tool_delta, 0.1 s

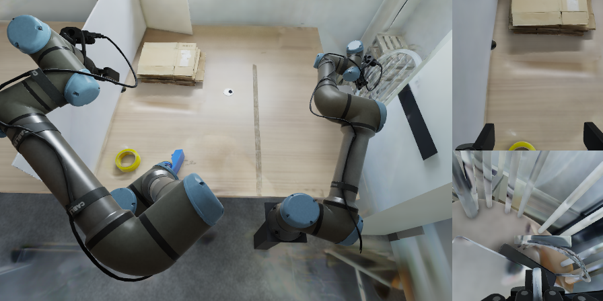R 797 1033 976, 53 85 -4, 35 -26 -90, 7. L -406 591 575, 0 89 46, 100 1 -2, 87. Camera 1006, 1 88 47, 100 -1 0

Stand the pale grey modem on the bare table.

R515499493500500500493
